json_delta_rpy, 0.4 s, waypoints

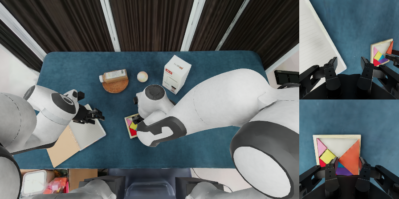R 352 43 32, -5 14 -99, 33 -93 -15, 46. L 342 276 75, -1 -44 -90, 21 -88 43, 54. Camera 123 11 856, 40 0 -92, 2 -100 0

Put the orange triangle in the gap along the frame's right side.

{"right": {"position": {"x": -1.8, "y": -2.2, "z": 1.7}, "rotation": {"roll": 0.0, "pitch": 0.0, "yaw": -0.1}, "grip": 0.42}, "left": {"position": {"x": 0.1, "y": 0.0, "z": 0.0}, "grip": 0.64}}
